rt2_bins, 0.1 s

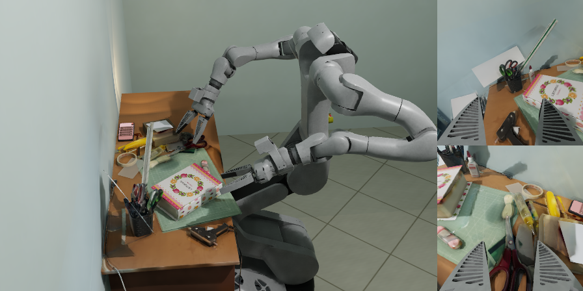R 457 -260 63, 53 40 -75, 60 -80 -1, 100. L 355 247 197, 92 -3 -39, -14 -95 -28, 119. Camera 510 1569 1261, -9 -82 -56, -99 10 0

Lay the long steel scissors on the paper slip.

0 130 129 126 128 127 128 130 128 128 128 128 128 128 2
